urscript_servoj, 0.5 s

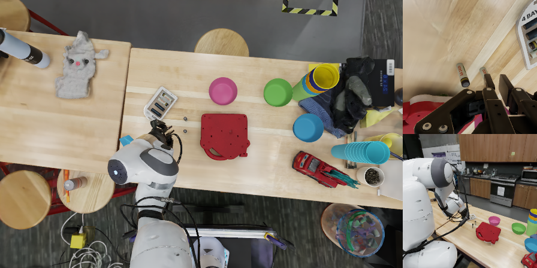R joints 27 5 -8 -139 -52 153 134, 521 145 99, 38 -25 -89, 88 38 27, 15. Camera 449 -3 963, 6 3 -100, -1 -100 -3
servoj([0.4646, 0.0920, -0.1322, -2.4270, -0.9073, 2.6653, 2.3339])
rq_move(211)

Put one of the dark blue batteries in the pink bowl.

servoj([0.3610, 0.4091, -0.0492, -1.9077, -0.0616, 2.3679, 2.4527])
rq_move(209)
